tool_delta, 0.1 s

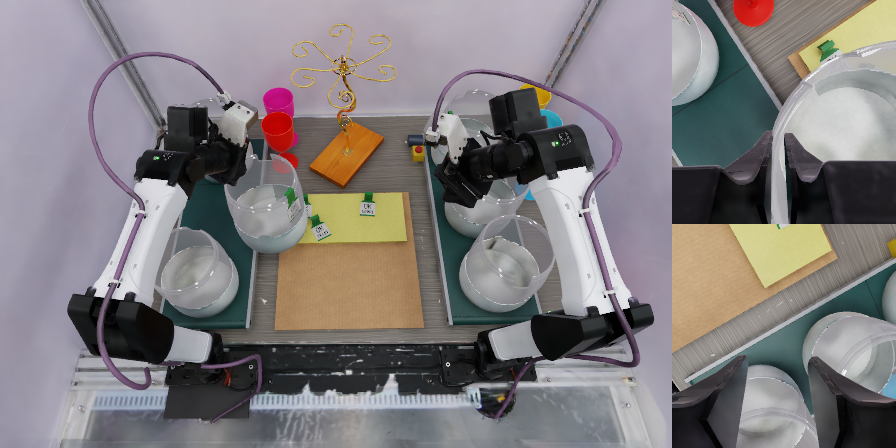R 204 647 445, -51 77 38, 47 -12 87, 46. L -220 691 532, 33 67 67, 84 10 -53, 8. Camera 955, -2 87 49, 100 2 0

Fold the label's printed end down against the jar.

R473572505485508505494 L502419496522503488492
